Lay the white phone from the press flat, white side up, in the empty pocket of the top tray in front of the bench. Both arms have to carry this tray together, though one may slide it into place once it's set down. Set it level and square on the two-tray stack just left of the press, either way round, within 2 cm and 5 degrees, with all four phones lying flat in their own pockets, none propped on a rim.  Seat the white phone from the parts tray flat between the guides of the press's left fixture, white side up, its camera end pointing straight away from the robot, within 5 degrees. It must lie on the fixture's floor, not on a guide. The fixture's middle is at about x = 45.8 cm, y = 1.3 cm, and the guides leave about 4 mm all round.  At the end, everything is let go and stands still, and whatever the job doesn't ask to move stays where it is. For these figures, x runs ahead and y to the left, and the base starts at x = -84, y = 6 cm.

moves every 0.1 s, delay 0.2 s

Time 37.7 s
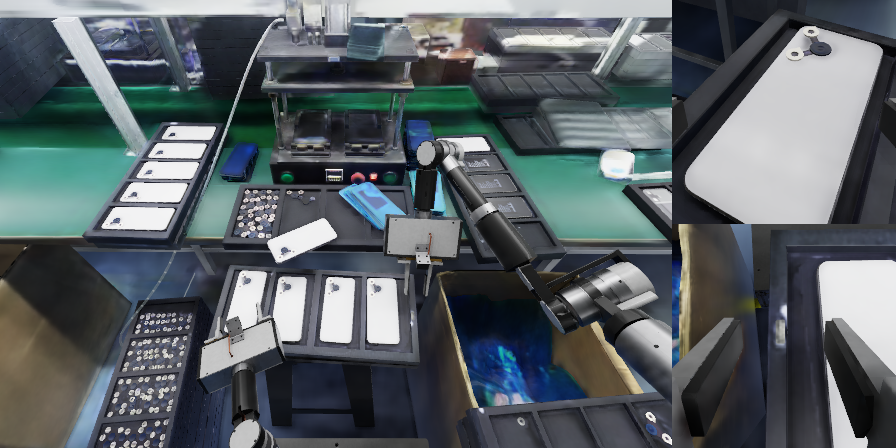C549 R547660337497580441400502508034e594618307 L448673331465543583590492542081e414650204 E500550

R501507501e495503497 L504499494497485496500
R502507501e495503497 L504500493497484496500
R500506500 L503500492497483496500e526499524
R501505500 L503500492497483495500e519501529
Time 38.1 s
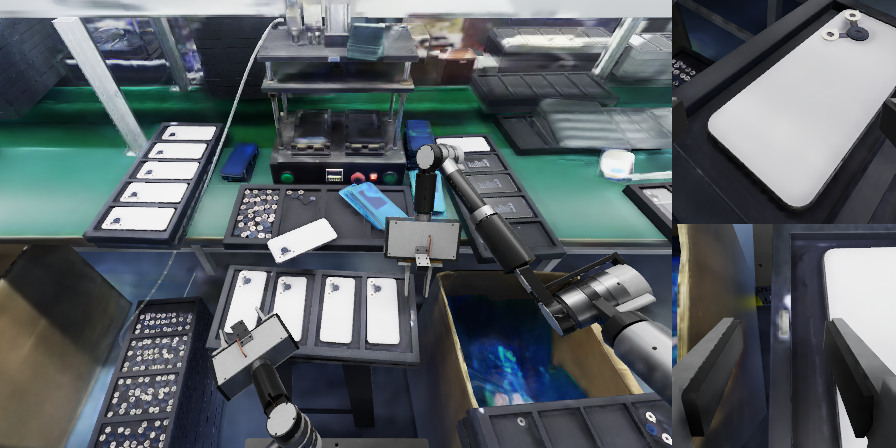C549 R548663337497580441400503508034e593618306 L448674327449550569577490564081e428649209 E500550

R501505500 L503499495498484496500
R501506501 L503500494498485496500
R501504501 L502500496499491497500e504501521
R501503500500499500500 L502500496499491497500e497504525
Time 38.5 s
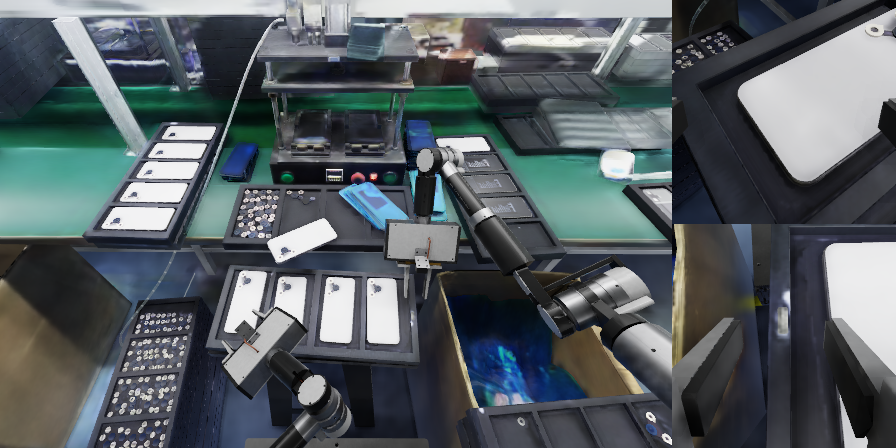C549 R548665337497580441400502508034e593619306 L449675323437556553558489581081e438648218 E500550

R501504500 L501500497499489497500
R500503501 L502500497499490497500
R500503501 L501501496499491497500e500501523
R501503500 L501501496499491498500e496502526
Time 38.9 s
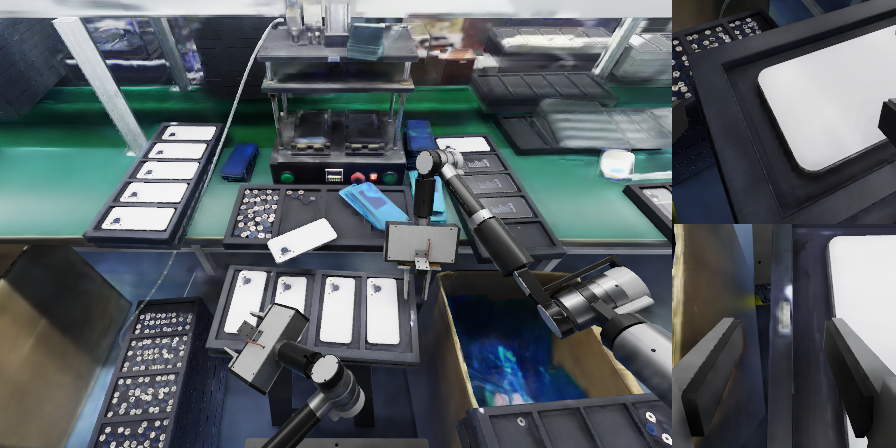C549 R548667337497580440400502508034e593619306 L449675321432561541543488590081e441647227 E500550

R501503500 L501499498500492498500
R501503501 L501500498500493498500
R501503501 L501501497499493498500e497500519
R500502500 L501500498499494498500e495501520
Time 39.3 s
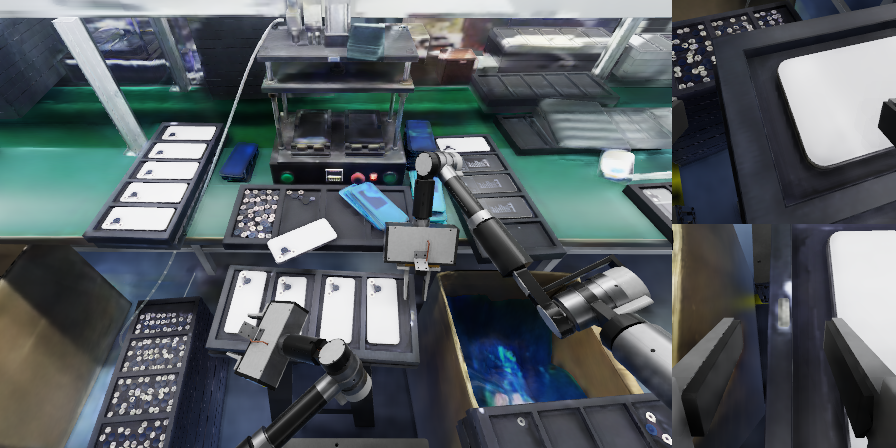C549 R548668338497580440400502508034e593619306 L450676319429563531531488594081e442647234 E500550

R500502500 L501499500500495498500
L500500499500495499500
R501502500 L500501497499495499500e495500516
R501502500 L501500498500495498500e492501519
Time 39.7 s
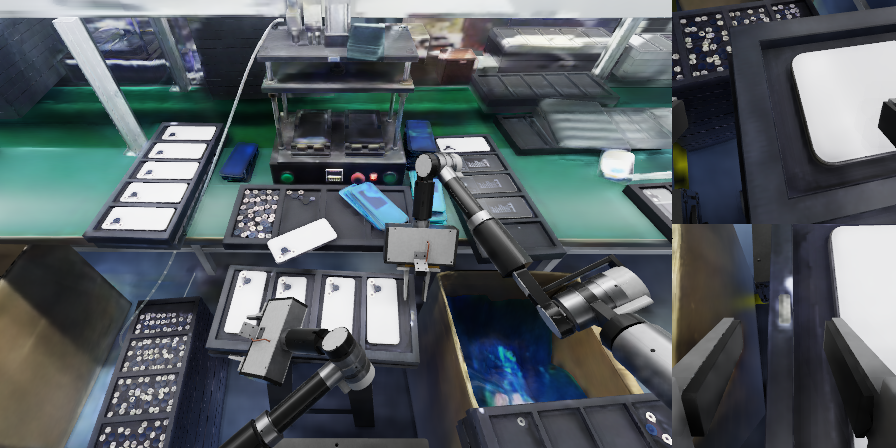C549 R548668338497580440400502508034e593619306 L450676318428565526525488596081e441647239 E500550

R501502500 L500499500501495499500
R501502500 L500500498500495499500
R500502500 L500501497499495498500e495500514
R500502500 L501501497499495498500e493500518
